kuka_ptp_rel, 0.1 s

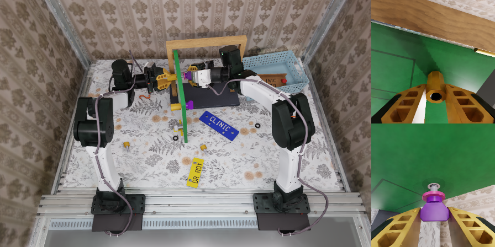R joints 24 115 88 -1 -45 -75, 454 24 223, 28 90 -33, 64 8 77, 33. L joints -5 114 68 46 78 -104, 438 112 227, 14 -99 0, 27 3 96, 24. Camera -181 22 950, 49 3 -87, 0 -100 -3

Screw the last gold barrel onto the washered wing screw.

R: GRIP(0.0)
L: PTP_REL {A1 0.01, A2 -0.09, A3 0.07, A4 -0.45, A5 -0.02, A6 9.78}
L: GRIP(0.3)
